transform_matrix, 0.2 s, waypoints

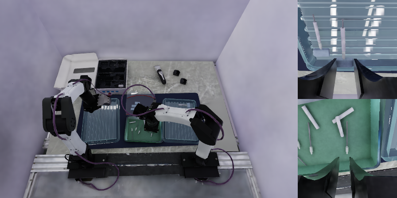R 159 -41 53, 20 -6 -98, -23 -97 1, 19. L 302 317 55, 1 -20 -98, -100 -8 1, 31. Camera -177 2 965, 52 -3 -86, -2 -100 3
right matrix: 0.951 -0.235 0.200 0.159 -0.227 -0.972 -0.062 -0.041 0.209 0.013 -0.978 0.053; gripper: 0.019
left matrix: 0.085 -0.996 0.007 0.302 -0.976 -0.084 -0.199 0.317 0.198 0.010 -0.980 0.055; gripper: 0.031

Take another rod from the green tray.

right matrix: 0.954 -0.231 0.190 0.153 -0.224 -0.973 -0.058 -0.047 0.198 0.013 -0.980 0.020; gripper: 0.020
left matrix: 0.078 -0.997 0.004 0.305 -0.979 -0.078 -0.189 0.318 0.189 0.010 -0.982 0.029; gripper: 0.000
